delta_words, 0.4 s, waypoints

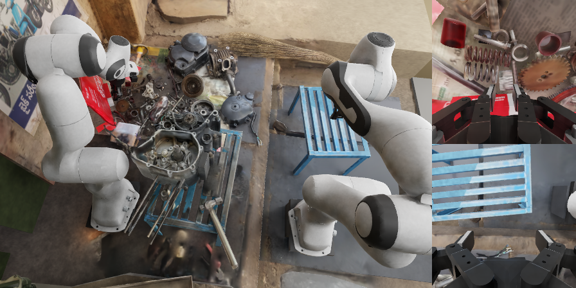R 439 901 571, -1 100 0, -10 0 -100, 85. L -457 1188 803, -31 94 -14, 40 0 -92, 25. Camera 1219, 2 91 42, 100 -2 0

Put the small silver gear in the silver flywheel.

L right 1 up 5 near 3 tipaway 0 open 1
